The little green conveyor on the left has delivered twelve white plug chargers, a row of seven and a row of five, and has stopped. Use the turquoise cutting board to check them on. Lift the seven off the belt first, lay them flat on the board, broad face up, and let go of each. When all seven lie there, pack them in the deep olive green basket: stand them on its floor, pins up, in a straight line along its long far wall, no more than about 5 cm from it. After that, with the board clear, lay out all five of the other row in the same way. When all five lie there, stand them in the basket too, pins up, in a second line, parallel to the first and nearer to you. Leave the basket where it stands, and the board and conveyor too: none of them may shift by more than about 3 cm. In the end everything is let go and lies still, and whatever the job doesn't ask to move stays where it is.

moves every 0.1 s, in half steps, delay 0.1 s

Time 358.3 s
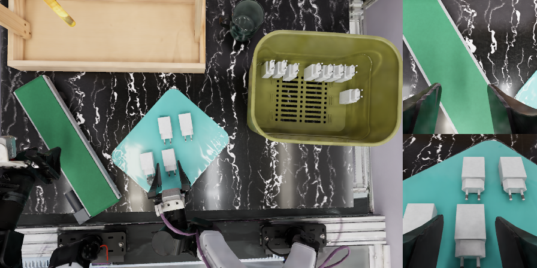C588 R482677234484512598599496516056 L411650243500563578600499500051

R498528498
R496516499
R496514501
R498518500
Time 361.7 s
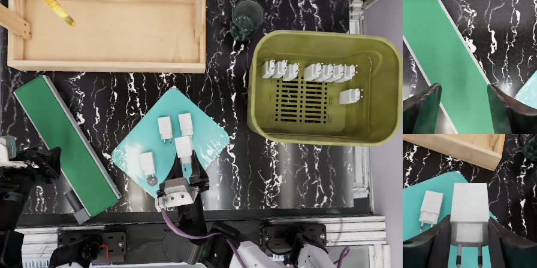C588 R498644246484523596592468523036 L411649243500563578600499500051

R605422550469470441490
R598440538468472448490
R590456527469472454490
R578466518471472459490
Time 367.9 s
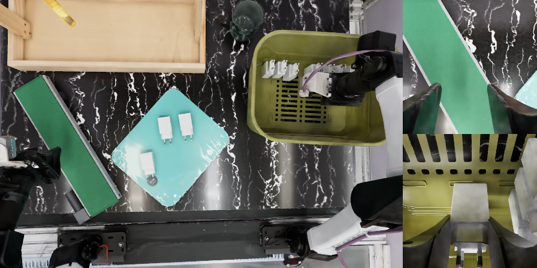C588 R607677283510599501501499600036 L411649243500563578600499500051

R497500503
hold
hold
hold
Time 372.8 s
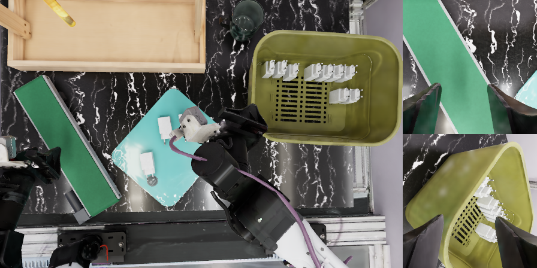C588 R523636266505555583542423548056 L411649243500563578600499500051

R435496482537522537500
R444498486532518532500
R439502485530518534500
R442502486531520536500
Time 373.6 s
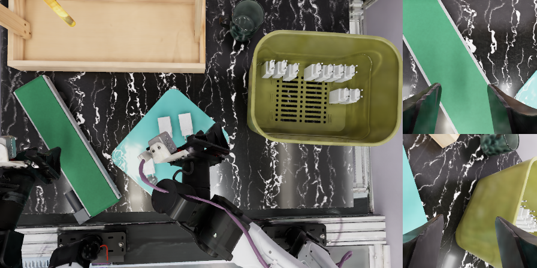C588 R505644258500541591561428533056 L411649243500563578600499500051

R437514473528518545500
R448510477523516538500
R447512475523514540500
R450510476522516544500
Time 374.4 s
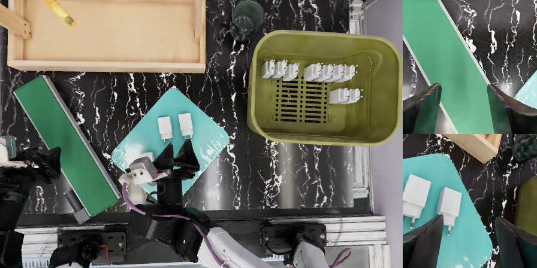C588 R487656248494530595579444523056 L411649243500563578600499500051

R445520465519512547500
R457516471515512542500
R454516469516510544500
R457514471515512548500
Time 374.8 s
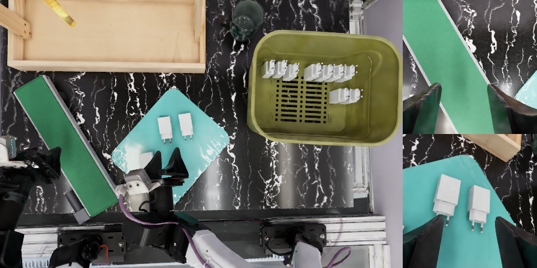C588 R480662243490526596586454521056 L411649243500563578600499500051

R449522464514512552500
R465514471511510541500
R465508471509510543500
R469496478510512545500
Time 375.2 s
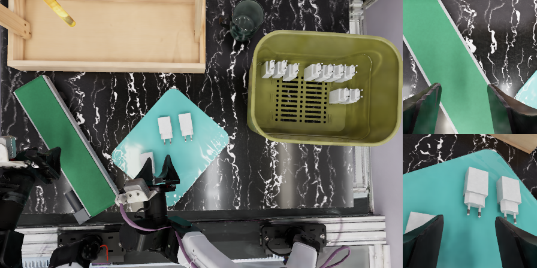C588 R473670237487523597592466520056 L411649243500563578600499500051

R467496479510512545500
R469500478509510539500
R474490483508508535500
R475480489508510535500
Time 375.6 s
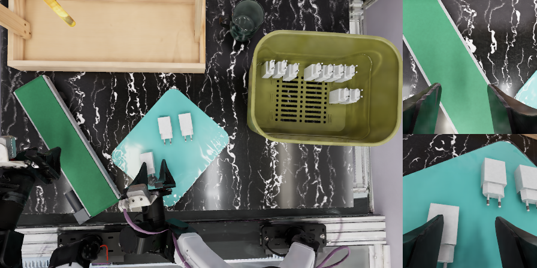C588 R470675234485520597595476519056 L411649243500563578600499500051

R478474493507510533500
R480478492506510529500
R479480490506508527500
R479480490506508527500
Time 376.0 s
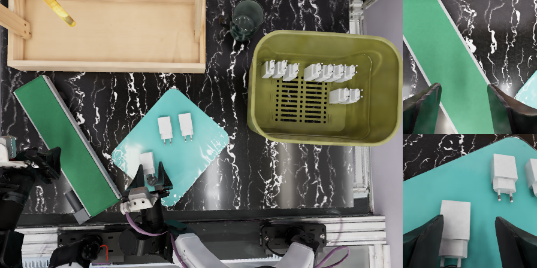C588 R468676232484519597597484519056 L411649243500563578600499500051

R482480492508508527500
R482478494508508525500
R487476495507508523500
R489472498506510519500
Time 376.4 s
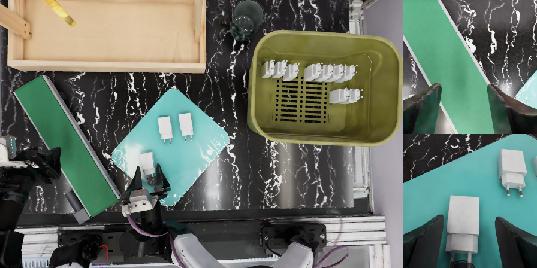C588 R466677231483518597597488519056 L411649243500563578600499500051

R492470500506510517500
R494470501505510515500
R496474501505508513500
R498476498505508511500
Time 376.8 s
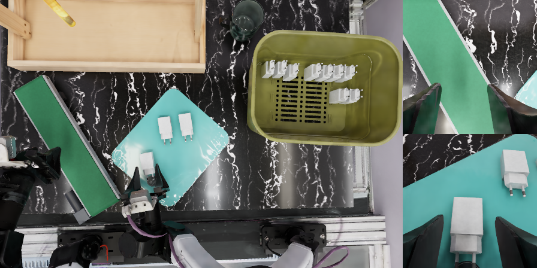C588 R466676231484517597598491518056 L411649243500563578600499500051

R496476499505506511500
R496480499504504509500
R498486500501502506500
R500492502
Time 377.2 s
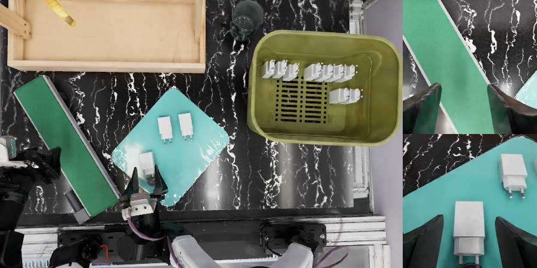C588 R466674231486514598599495515056 L411649243500563578600499500051

R500496502
hold
hold
hold
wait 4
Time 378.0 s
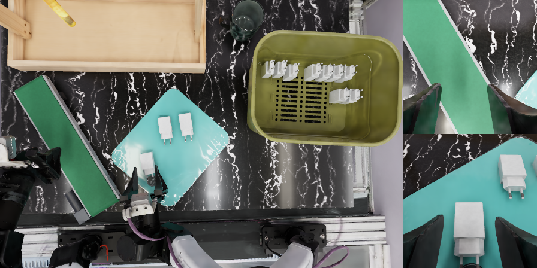C588 R466674231486514598599495515056 L411649243500563578600499500051

R498496498
R498496498
R496494499
R496494499
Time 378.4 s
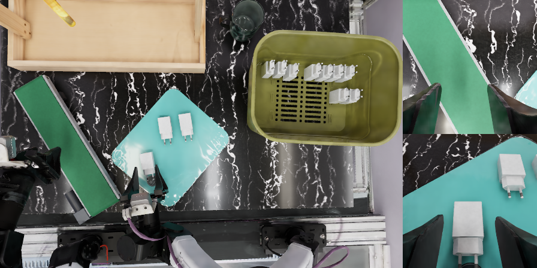C588 R466674231486515598599494515056 L411649243500563578600499500051

R496494501
R498494500
R498496500
hold
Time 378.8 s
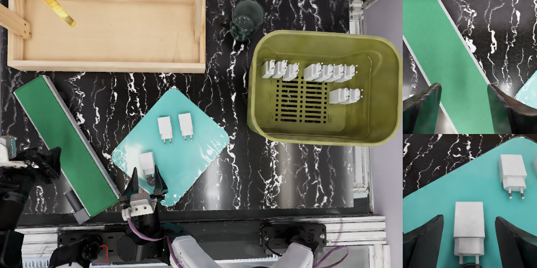C588 R466674231485515598599495516056 L411649243500563578600499500051

hold
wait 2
R500518500504500501500
R498532502
R499542504507500503500
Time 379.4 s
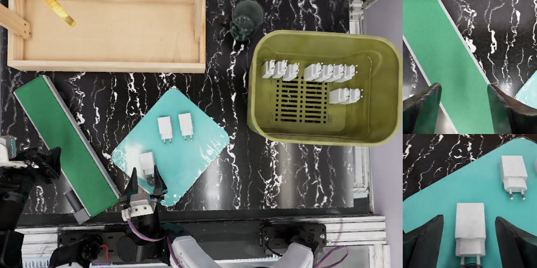C588 R465672231485513598599498516056 L411649243500563578600499500051

R505560505507502496500
R511566502506502490500
R515562501504502489500
R515552503502502491500
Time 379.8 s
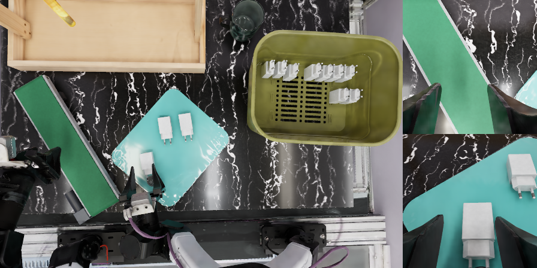C588 R463676231484511598599500516056 L411649243500563578600499500051

R517550502502504491500
R516558500502504489500
R518562500501504487500
R519556502501504487500
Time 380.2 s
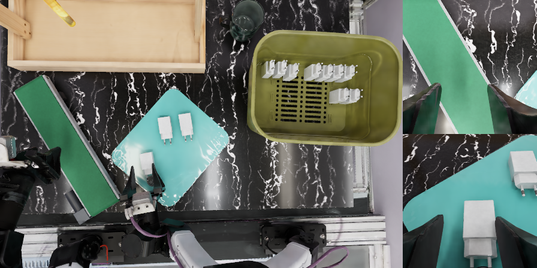C588 R463678231484510598599501516056 L411649243500563578600499500051

R519546502502504489500
R516540500502504489500
R516538500502504489500
R519540502501504487500
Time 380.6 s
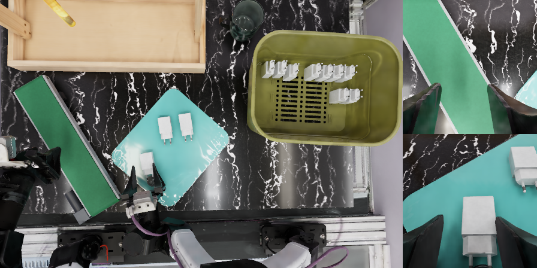C588 R463679231484510598599501516056 L411649243500563578600499500051

R519540502501504487500
R516536500502502489500
R512524499500502492500
R508508500
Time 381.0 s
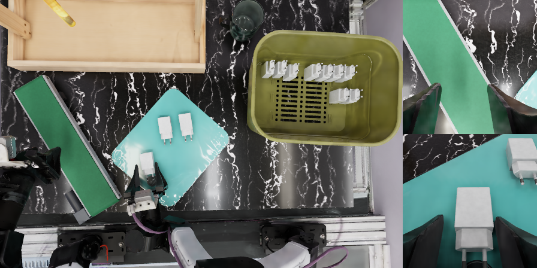C588 R465684231485510598599496515056 L411649243500563578600499500051

R506500501
R504500501
hold
hold
R502500500500500500472
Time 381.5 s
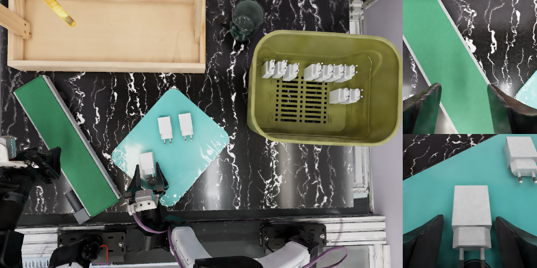C588 R465684231486510598599496515056 L411649243500563578600499500051

R502500500500500500472
R502500500500500498479
R502500500500500498492
R502500500500500498492
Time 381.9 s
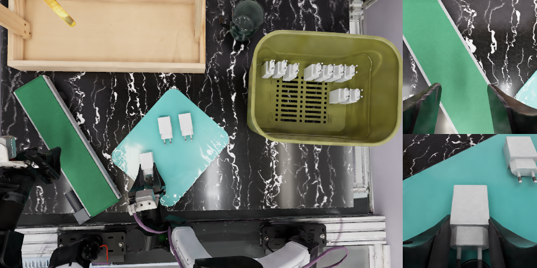C588 R465684231486510598599497515036 L411649243500563578600499500051

R502500500500500498492
R502470500
R502438500
R524402515497500486490
R536368533496500480490
R558354551492500471490
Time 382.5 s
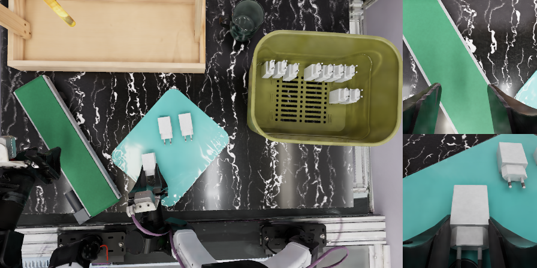C588 R469676231486512598598488515036 L411649243500563578600499500051

R574362566487500462490
R591390570481496451490
R598412564475492442490
R605424557468488439490
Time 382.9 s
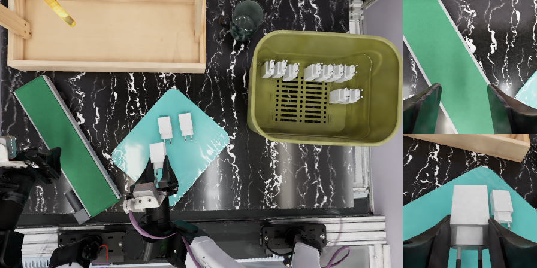C588 R481654242492520598596474513036 L411649243500563578600499500051

R606424552466486440490
R603418551464484447490
R601408549463482451490
R604408547463478455490
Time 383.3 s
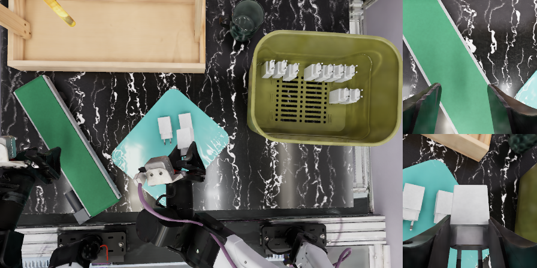C588 R499644251497537593585452521036 L411649243500563578600499500051

R610412545461476455490
R600426537465474461490
R585436530468474466490
R571446523472474473490
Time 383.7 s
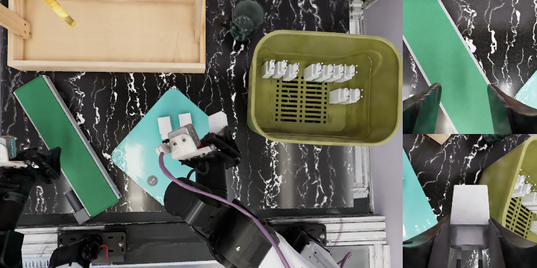C588 R516634259502553585572440535036 L411649243500563578600499500051

R544458515480478482490
R547456520480478486490
R553452525483478487490
R565444533483478487490
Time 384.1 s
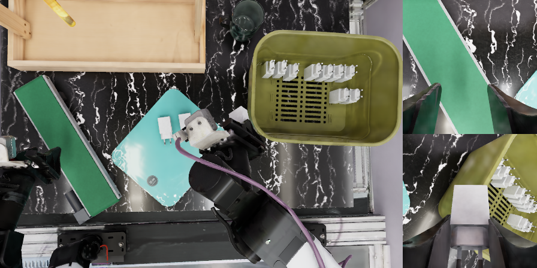C588 R526633261504564577561438549036 L411649243500563578600499500051

R552446530489482494490
R551456526489478494490
R553468527486476493490
R565472535484476491490
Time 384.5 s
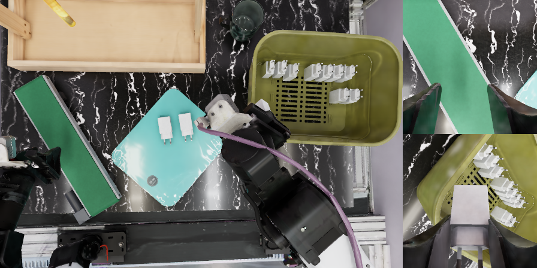C588 R537631265505572569553439559036 L411649243500563578600499500051

R550468532489480496490
R544480533487478497490
R542498534485476495490
R556512541480476494490
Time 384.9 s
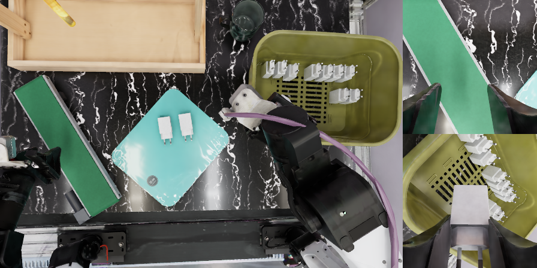C588 R548630268505578563546442568036 L411649243500563578600499500051

R544512541485482495490
R540518542483478496490
R538522541483476498490
R551528546481474496490
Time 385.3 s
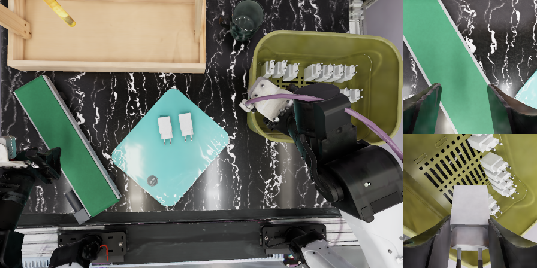C588 R558635271507585553538449577036 L411649243500563578600499500051

R544520541485480499490
R540524542485478499490
R538528541484474500490
R549534545481474498490
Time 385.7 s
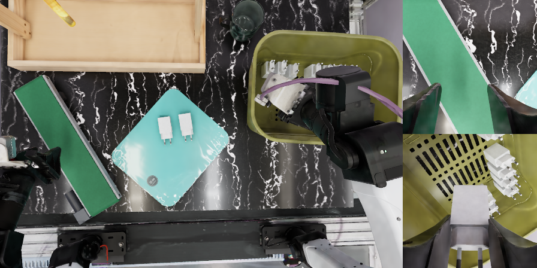C588 R568641273507590543531457585036 L411649243500563578600499500051

R544528540485478499490
R543532538485478499490
R541536536484474500490
R552542542482474500490
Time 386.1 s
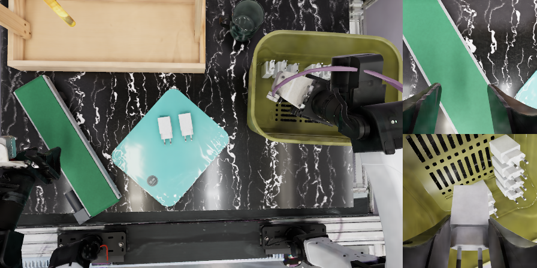C588 R577648276508594532523466591036 L411649243500563578600499500051

R543536538486478501490
R544540533484478500490
R542542532484476500490
R551550536481476498490
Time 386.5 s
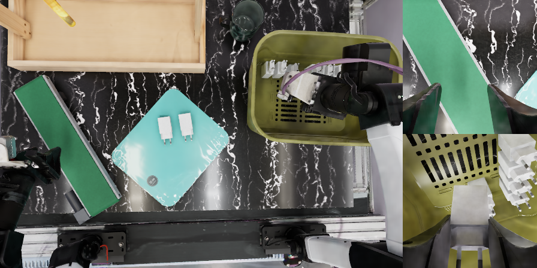C588 R585655278509597522515477596036 L411649243500563578600499500051

R544544531484480500490
R545550527484482500490
R541546528485482499490
R543548527487484499490
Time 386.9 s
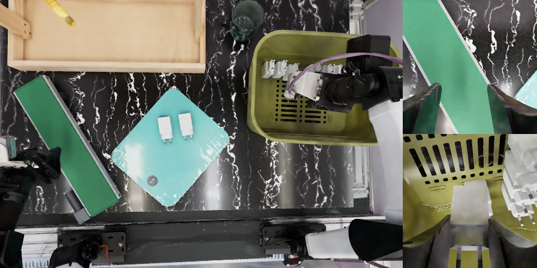C588 R593664280510599512507487599036 L411649243500563578600499500051

R542548525487488499490
R531534522492490500490
R519526522496492501490
R509522521497494503490
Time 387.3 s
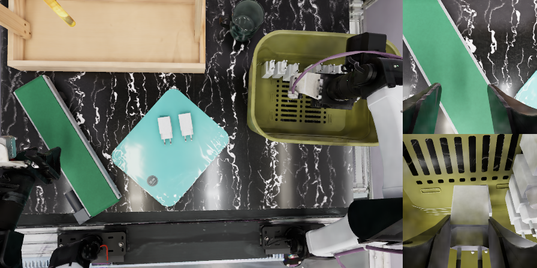C588 R597671281511599506503494600036 L411649243500563578600499500051

R506524517
R504526518497498503490
R505524515
R505522515498500502490
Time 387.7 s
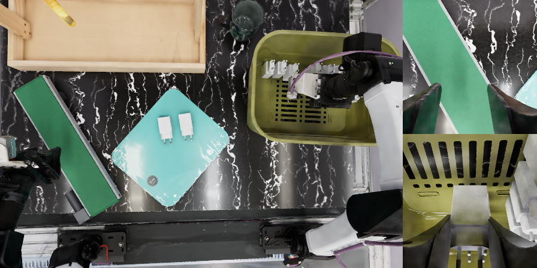C588 R598674281511599503501497600036 L411649243500563578600499500051

R504522518498500502490
R504522518
R504518520498500502490
R504512518
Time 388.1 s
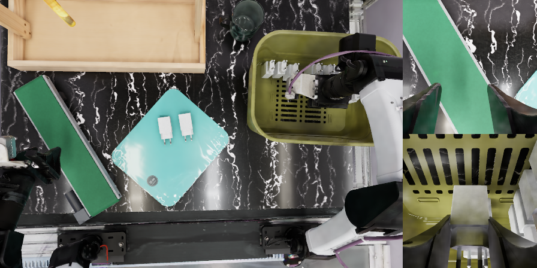C588 R598677281511599500501500600036 L411649243500563578600499500051

R504506520
R503504514
R503502514
R503502514
